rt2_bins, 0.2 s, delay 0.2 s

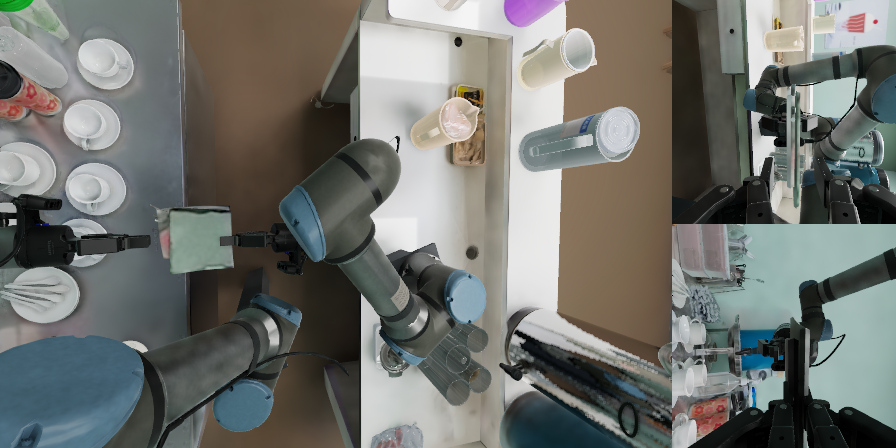R 314 201 264, 32 91 26, -9 -25 97, 10. L 372 341 302, -32 -91 -25, -8 -24 97, 40. Camera 353 87 972, -13 -20 -97, -33 -92 23

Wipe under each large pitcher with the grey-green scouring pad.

0 128 128 128 128 128 128 254 123 115 125 128 128 128 140
